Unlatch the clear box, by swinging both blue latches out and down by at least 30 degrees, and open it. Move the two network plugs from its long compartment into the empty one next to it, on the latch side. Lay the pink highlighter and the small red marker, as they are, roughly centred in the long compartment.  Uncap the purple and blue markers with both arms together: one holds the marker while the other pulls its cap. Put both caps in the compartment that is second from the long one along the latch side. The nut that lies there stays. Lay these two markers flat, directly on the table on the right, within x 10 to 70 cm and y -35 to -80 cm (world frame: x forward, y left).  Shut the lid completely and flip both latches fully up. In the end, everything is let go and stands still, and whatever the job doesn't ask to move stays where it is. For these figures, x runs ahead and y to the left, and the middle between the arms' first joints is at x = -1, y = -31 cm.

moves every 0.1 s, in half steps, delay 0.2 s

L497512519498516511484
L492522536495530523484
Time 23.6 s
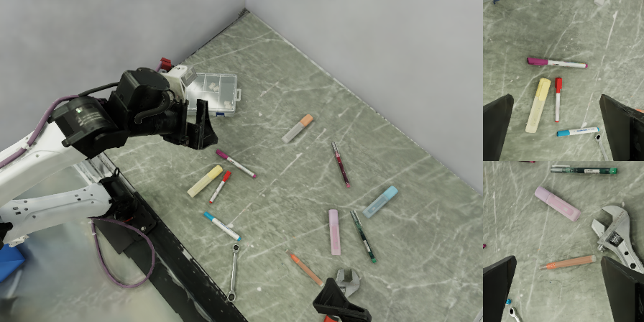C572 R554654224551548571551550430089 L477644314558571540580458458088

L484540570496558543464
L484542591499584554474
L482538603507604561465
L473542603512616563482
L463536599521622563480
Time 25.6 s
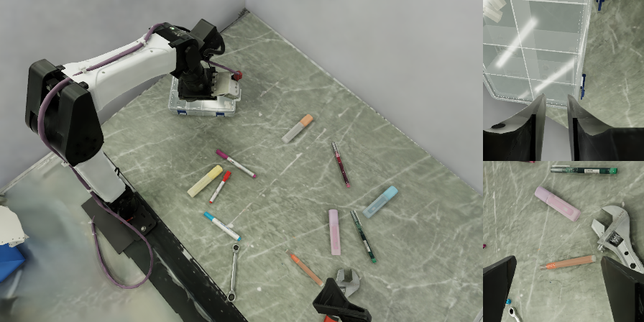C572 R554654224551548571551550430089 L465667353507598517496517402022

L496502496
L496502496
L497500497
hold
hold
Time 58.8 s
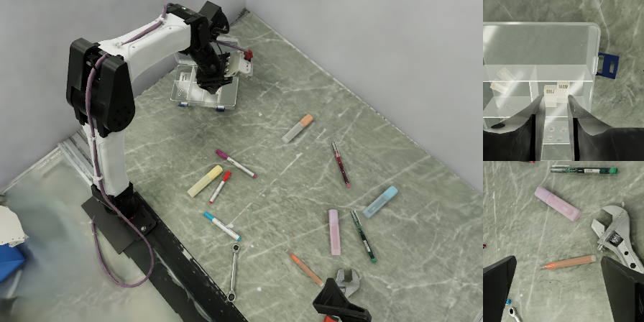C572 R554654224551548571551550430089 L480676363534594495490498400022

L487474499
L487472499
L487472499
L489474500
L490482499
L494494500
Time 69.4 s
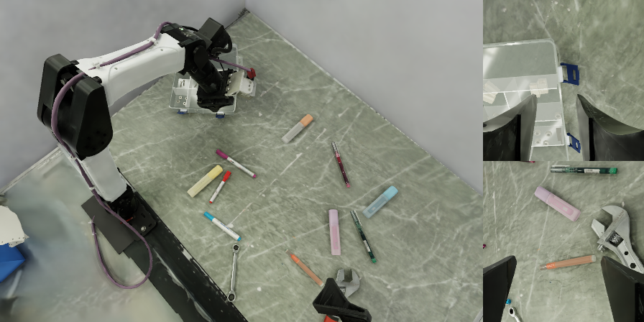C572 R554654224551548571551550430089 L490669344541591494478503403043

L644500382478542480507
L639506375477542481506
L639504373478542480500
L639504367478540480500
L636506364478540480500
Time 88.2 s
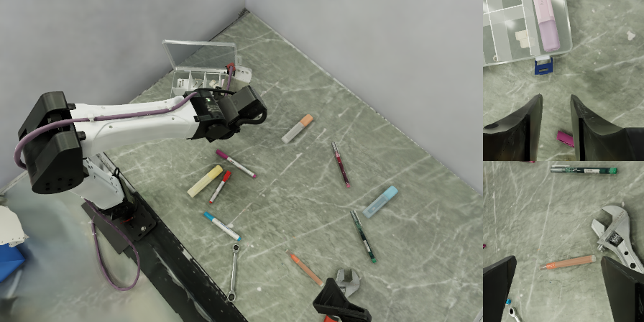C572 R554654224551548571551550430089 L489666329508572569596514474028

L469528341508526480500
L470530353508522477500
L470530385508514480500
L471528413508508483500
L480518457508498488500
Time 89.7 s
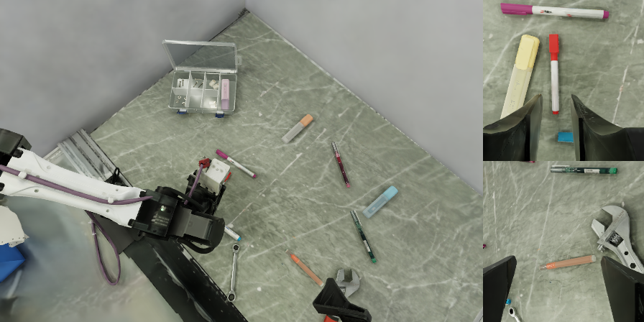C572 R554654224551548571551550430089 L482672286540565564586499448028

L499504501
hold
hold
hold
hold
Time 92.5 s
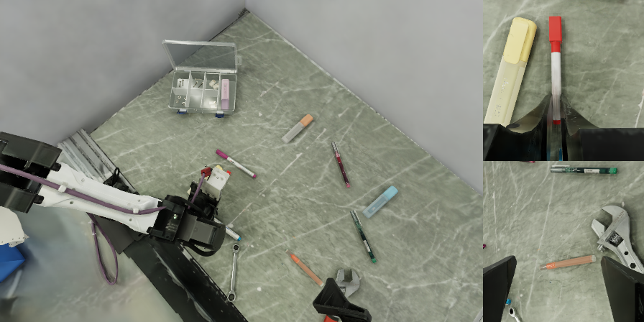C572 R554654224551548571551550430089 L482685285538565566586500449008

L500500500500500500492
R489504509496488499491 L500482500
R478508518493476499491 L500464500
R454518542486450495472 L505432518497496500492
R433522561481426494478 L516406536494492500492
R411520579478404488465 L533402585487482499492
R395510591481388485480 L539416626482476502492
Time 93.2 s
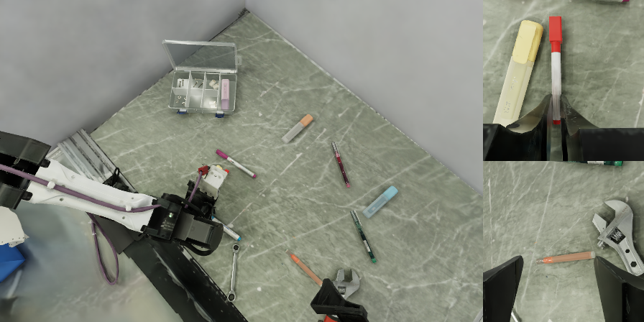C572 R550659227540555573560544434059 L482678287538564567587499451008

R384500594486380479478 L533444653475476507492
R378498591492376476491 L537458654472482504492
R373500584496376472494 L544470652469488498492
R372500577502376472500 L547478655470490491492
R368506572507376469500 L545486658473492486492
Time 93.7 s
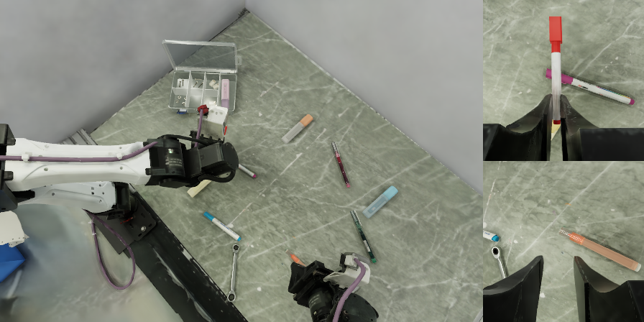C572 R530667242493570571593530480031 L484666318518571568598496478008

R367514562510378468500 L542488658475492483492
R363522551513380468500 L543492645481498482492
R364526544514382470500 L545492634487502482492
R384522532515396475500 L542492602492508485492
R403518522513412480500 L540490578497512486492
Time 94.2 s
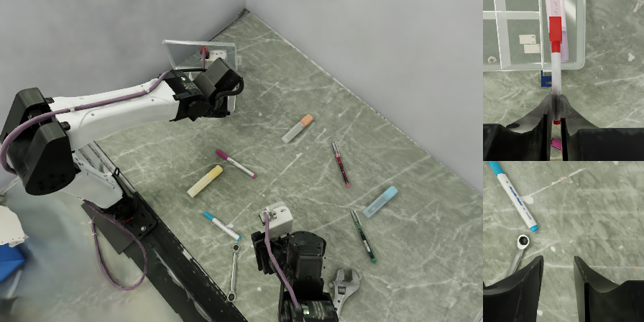C572 R506672255459574554586512549031 L485667349510580559600491495008

R435510508509438487500 L536486547499514486492
R456502500507456493500 L534482531502512486492
R473498494501472499500 L531480523502510486492
R480496492499482501500 L529480521502508486492
R481496491497486503500 L528480520501508487492
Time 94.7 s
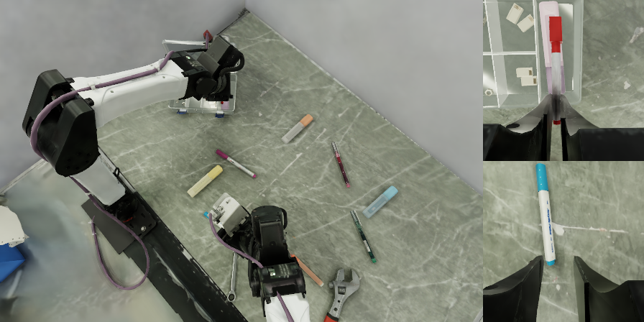C572 R496675260450576542564499577031 L486669356512581557599490494008

R480496490496490504500 L526480522502506489492
R480496490496490504500 L524482522502506489492
R480496490496492504500 L518488513502504491492
R483496492496492504500 L509498505
R487498493497494503500
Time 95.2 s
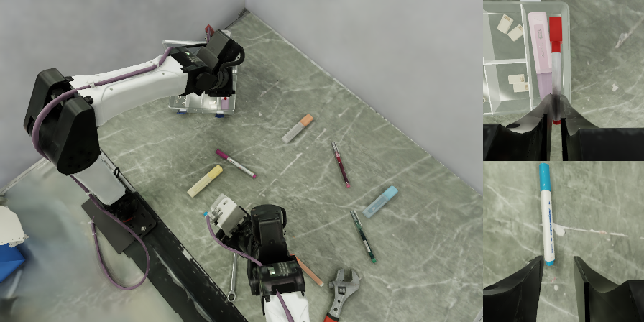C572 R495675259449576541561499579031 L489666359517580558598485491008

R496500496
hold
hold
hold
hold
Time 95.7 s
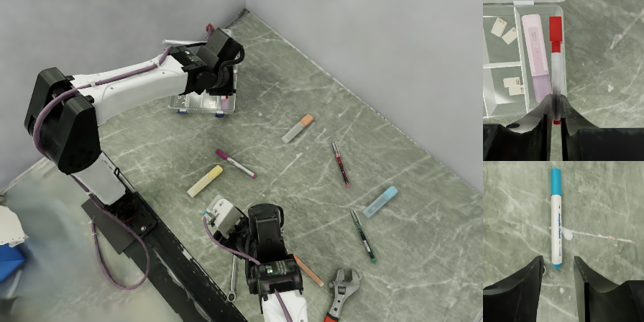C572 R493674258447576538559501581031 L490666359519580557598484490008

R497518500 L493516502
R492536500 L487532505504500501492
R490552499500498500500 L486548506
R493566496 L483566501503500503492
R500560494 L487570499502500504492
R501546499 L494566500504498504492
R500526503 L499554501507498504492
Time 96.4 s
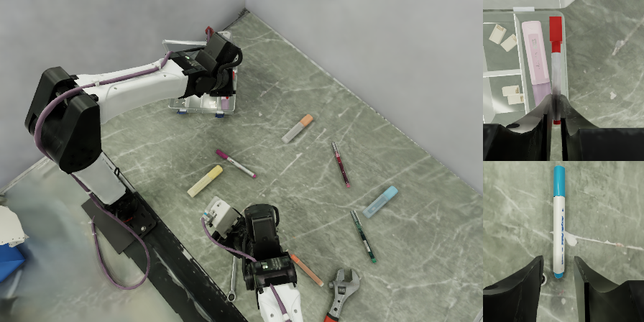C572 R492682258446576536558502582031 L490671360520578559598483489008

R500514503 L501548499509498502492
R500510500 L497534494507498504492
R501510496 L494526492504498504492
R501512493 L493520490
R501512493 L492520488
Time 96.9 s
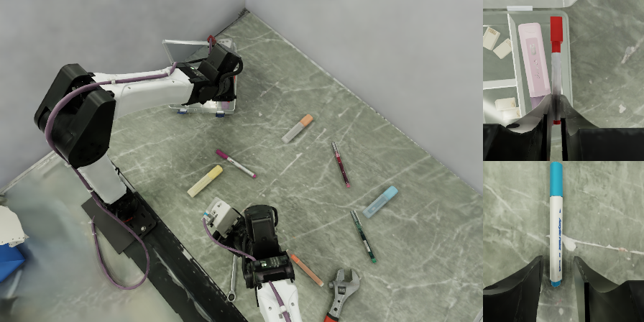C572 R492684259446575537558501582031 L491677362520576562598482490008

R501510493 L492520488
R500506497 L492522485500500506492
L492518485
L494514489
L494506495
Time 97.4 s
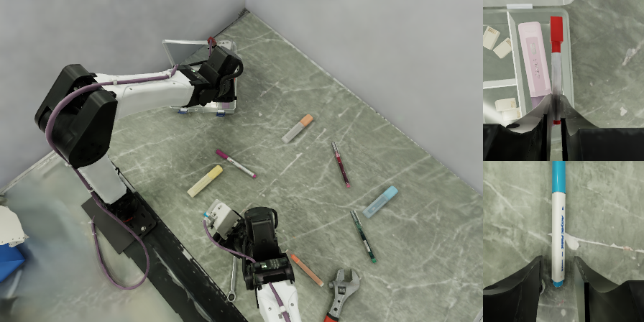C572 R492685258446575537558501582031 L490678362519575563598483490008

hold
hold
hold
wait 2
R501502499500502500469 L499500499499500501514
R501502499500502500469 L499500499499500501507
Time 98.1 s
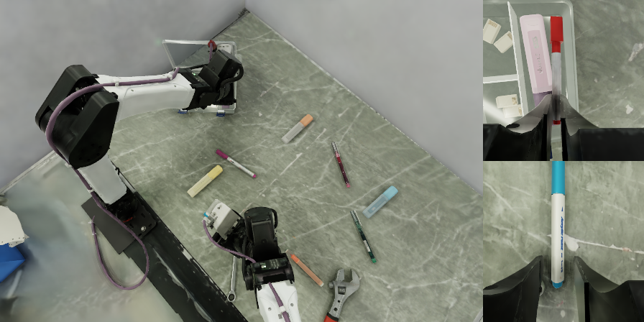C572 R491685258446575538558501582031 L490679361518575563598484490008

R501500499500502500480 L499500499499500501506
R503500500500500500489
R503500500500500500489
R501500499500500500489
hold
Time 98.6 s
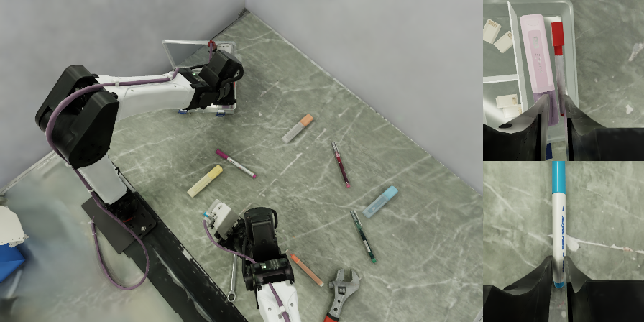C572 R491685258446575538558501581012 L490679361518575563598485490015

R501484499 L501484496
R503468500 L502466491
R501436514499514499490 L503436479499500499500
R503404530500526500490 L507402469498498496500
R500396576503560500490 L514380429476492497509
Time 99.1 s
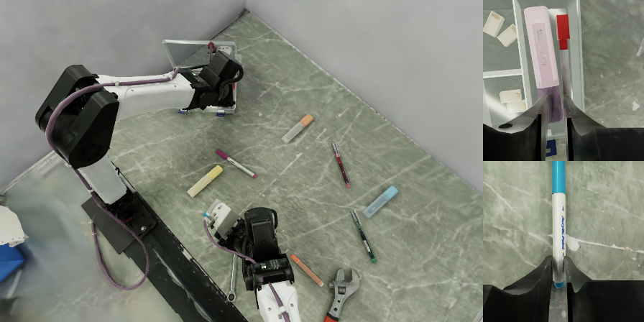C572 R492685257446576537559502581012 L488680359515579560599488490015

R499400613508586500490 L515376392450484498509
R502426627506604500490 L505402347420478505513
R508448630503614500490 L487440308396476513507
R516470610501602499490 L466482289383478520506
R521474590501588499490 L459508285378480523500
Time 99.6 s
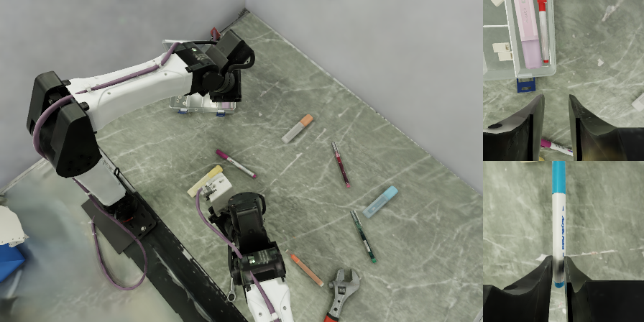C572 R489671274466576556586501551012 L493659344515590542599484497029

R524474557504562498490 L460512313395482520500
R522472542504544498490 L473496347413484515500
R517476526506528497490 L487484396441486505500
R511478521506516497490 L494484427459490503500
R505478518507510498490 L498486452472492501500
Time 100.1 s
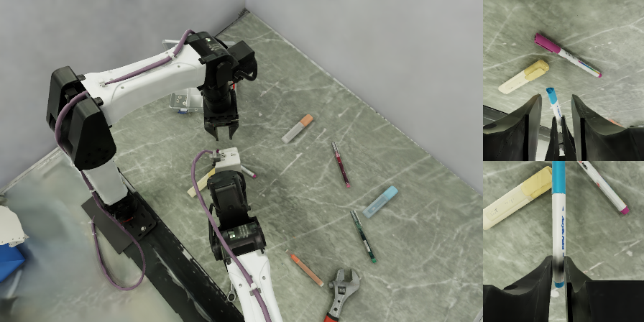C572 R491671283488577562598501517012 L488662317503599489599498510030

R504478517507506498490 L500490465480494501500
R502478518507506498490 L499492472485494502500
R502478518507506498490 L499494475487496502500
R502478518507504498490 L499494477487496502500
R502484513 L499494477487496502500
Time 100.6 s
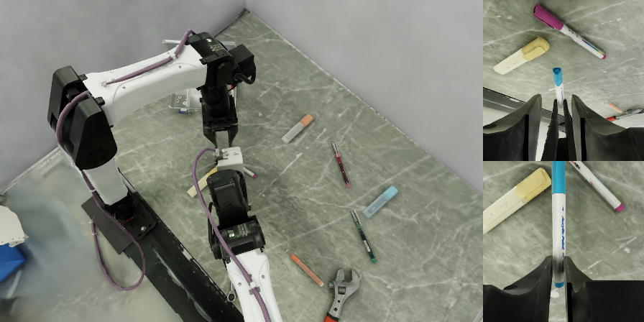C572 R492670284491577563599501514012 L488661313504598483599498512030

R502492507 L499496480489496503500
R501500501 L498498487493498502500
L498498493
hold
hold
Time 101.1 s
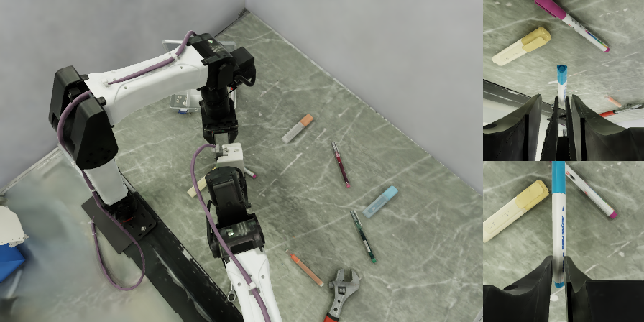C572 R492668286492576565599500513012 L488660311503597478599500513030

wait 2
L505516494
L509530487503504500500
L510550480
L513562480503504500500
L512560490
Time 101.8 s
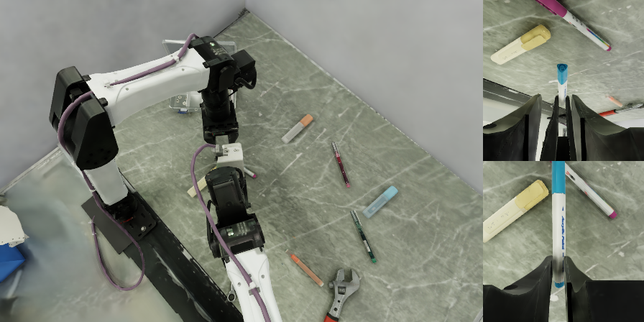C572 R492668286492576565599500513012 L488663308501597477599501512030

L513550501506500497500
L513536507507500495500
L509524508506500497500
L506516505
L503514506
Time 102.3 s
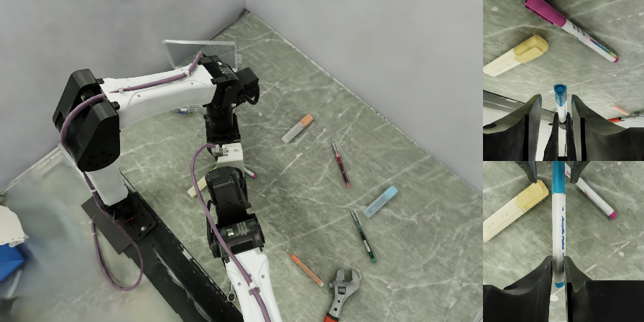C572 R492668286492576565599500513012 L489670306502597477599501511030

L502512504
L500512503
L499512501
L499510501
L499506501
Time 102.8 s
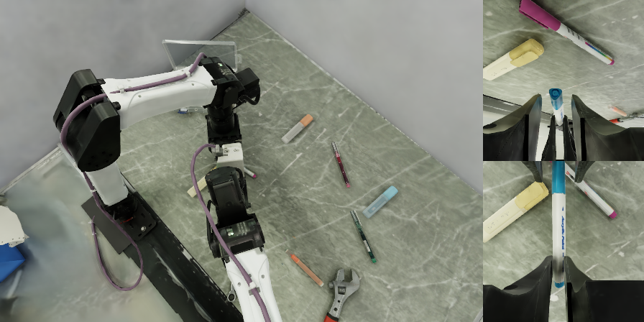C572 R492668286492576565599500513012 L490671306502597478599500511030

L500502503
hold
hold
hold
L499498501500500500469
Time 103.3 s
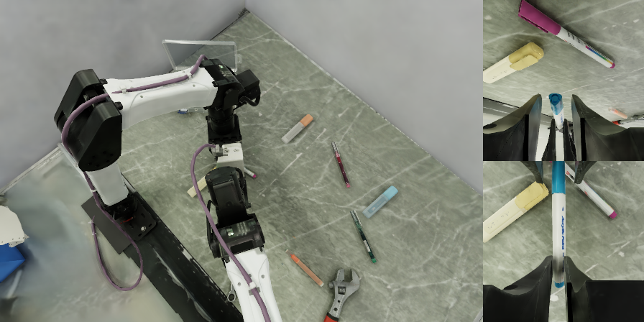C572 R492668286492576565599500513012 L490672306502598478599500511030

L499498501500500500469
L500498500500500500480
L500498500500500500489
L500498500500500500489
L500498500500500500489
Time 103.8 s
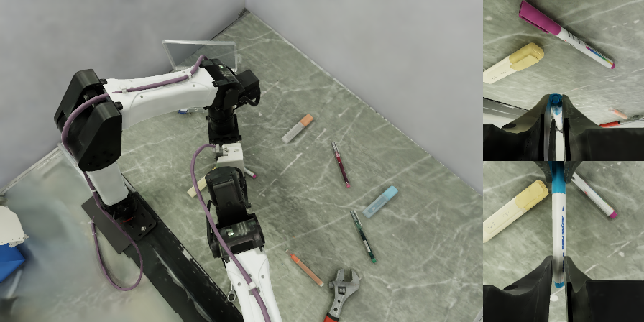C572 R492668286492576565599500513012 L490672306502598478599500511011

R502500489 L498498511
R502500477 L495498523
R504500466 L496498534
R507498454 L496496543
R510492433 L496490564
R515490416494502497490 L495488588508500494490
R516498412490502496490 L494490595511500494490
R519512411481502494490 L495498596520500494490
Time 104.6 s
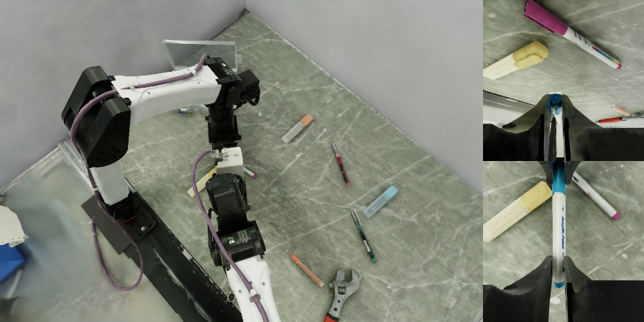C572 R491667284489570571599501514012 L488672306499595470599504511011

R515510446488504495490 L498494558513504495490
R512502470494504497490 L505492527507506495490
R509496478 L509490517505506494490
R508490483 L511490515504504493490
R508490483 L509490514504504496490
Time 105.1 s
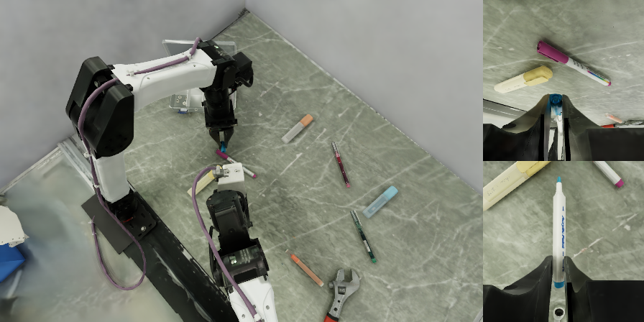C572 R492670275490576565599500515012 L487673317500597476599503513011

R508490483 L510490512504504496490
R508490486 L509490511504504496490
R505494491 L505494507
R503500497
R503506497
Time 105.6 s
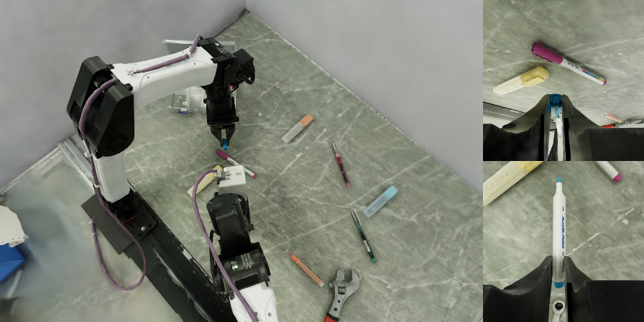C572 R493668273491575565599500514012 L488672319502598478599500511011

R501506499
R500504500
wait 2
R517500499500504500490 L489496512510498498490
R535500497503506500490 L483490525520498496490
R576496491506514500490 L464480554544500491490
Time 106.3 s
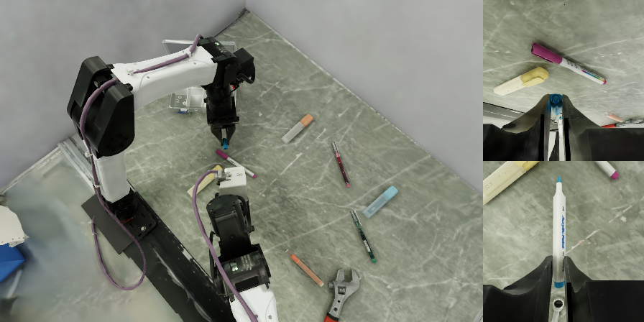C572 R493668273492576565599500513012 L488672319502598479599500511011

R610486490510522501490 L444468579565500486490
R648470493517530502490 L421462607590500482490
R665464495521532501490 L412462631607502479490
R671474486523530499490 L414478649611506480490
R670488477521528498490 L422488662612508481490
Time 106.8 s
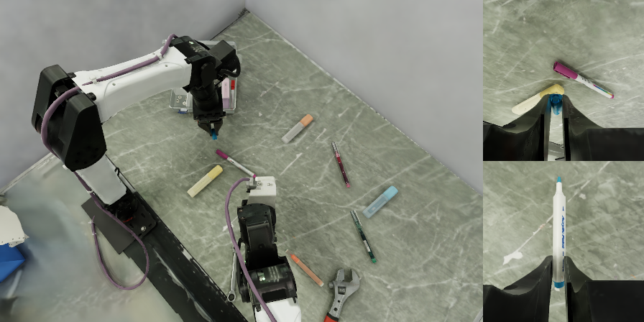C572 R515669267504575566600499495012 L476667329507599512599492509011

R663502471521526498490 L450496666591508486490
R656508470521524498490 L475496660570508489490
R614530485520514496490 L501488634549506491490
R572550501520504496490 L510492602534506493490
R526558519517494496490 L511492562521504495490
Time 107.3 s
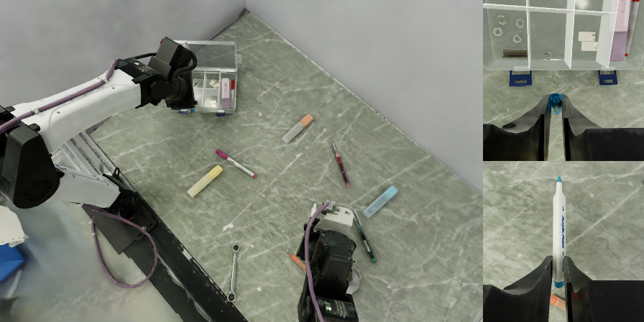C572 R550673256523571566595499468012 L464668352514584553599483500011

R508562527514490497490 L512484543520502494490
R505544530513492498490 L511476538518500492490
R507522531514494497490 L511474535517500491490
R507506525514494497490 L510476531515500492490
R505504518510494498490 L510476531515498492490
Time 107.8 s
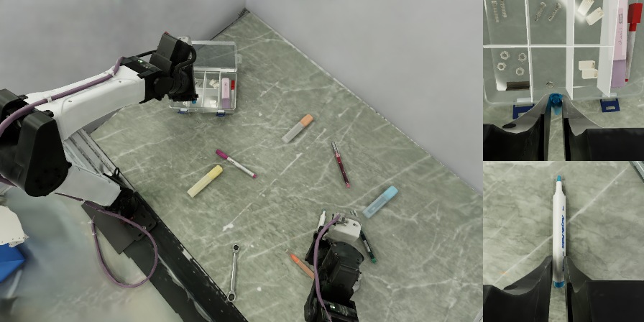C572 R552684256524569569595499468012 L464670356514582555599485497011

R503502514507494498490 L510478528514498491490
R503502514504494498490 L507480522512498492490
R503502511503494500490 L505484515508498494490
R502504510503494500490 L505490507
R503502508 L503492500
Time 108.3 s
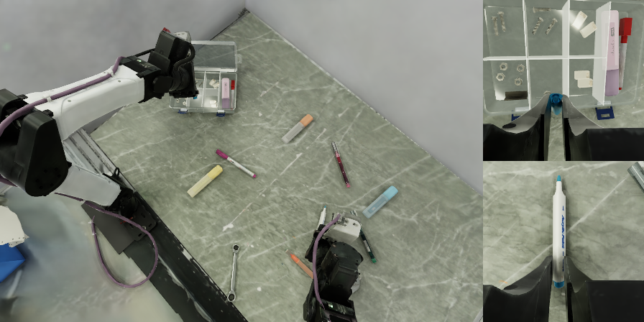C572 R552685258524567571595499469012 L465668360516579559598482497011

R502500507 L501494499
L500496497
L500496497
L500498497
hold
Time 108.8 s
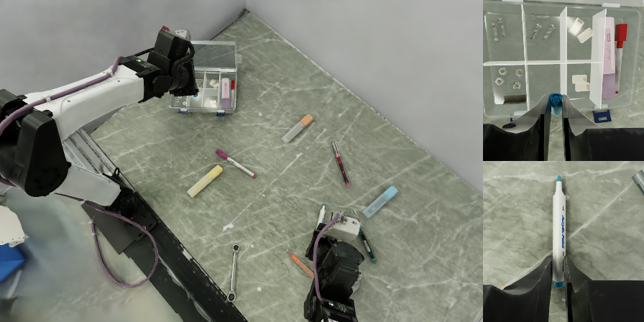C572 R552685259522565573596500471012 L465667360517578560598481497011

hold
L500502497
L500502497
L500502497
L500502497
L500502497
L500502497
L500502497
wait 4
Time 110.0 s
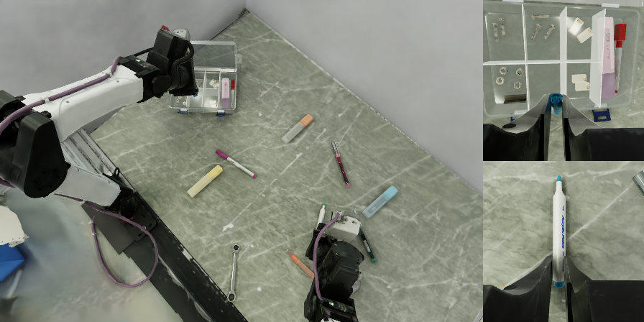C572 R552685259522565572596500471012 L465667360517578560598481497011

hold
R499502499500502500519
R499502499500500500519
R499500499500500500518
hold
R500496503
hold
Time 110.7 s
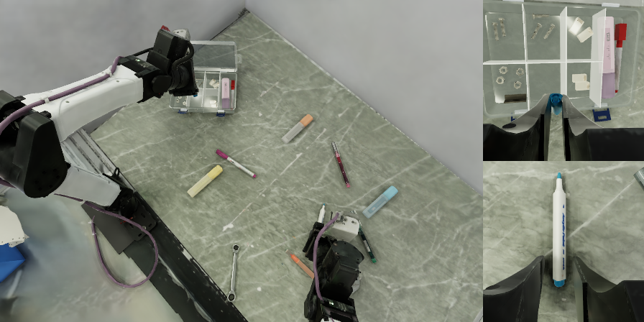C572 R552685259521566572596500471030 L465667360517578560598481497011

hold
R500478503 L499516501
R501458501 L497532503
R484432520500488500500 L497546503
R468406541501474499500 L496560502
R433406582499446499500 L491576495
R394424603493420499500 L488580492493500505490
R360458613484400499500 L488574492
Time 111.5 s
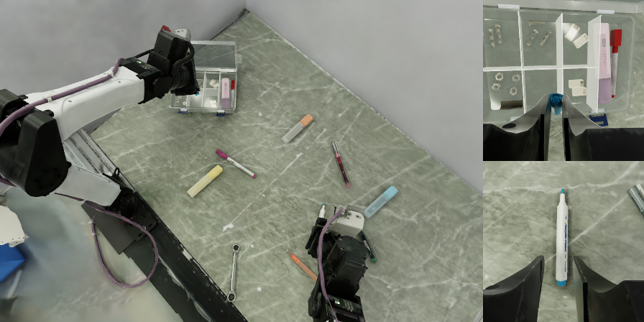C572 R551674264517565574597499477030 L466670361518577562598480496011

R346492608479392499500 L490568493
R338522596476390497500 L490560493
R335530587477388495500 L488554492
R339536577481392497500 L488544492
R344538566484398496500 L487538491
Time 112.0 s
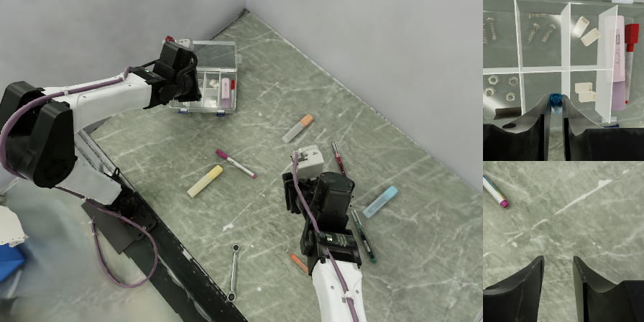C572 R527668292476570567593498536030 L466677362518577561598480497011

R370538541484414496500 L485536489
R393534521486428498500 L485538486496500504490
R426522497487448499500 L485534486495500506490
R450514484487464502500 L490520493
R469506474489476503500 L496504502
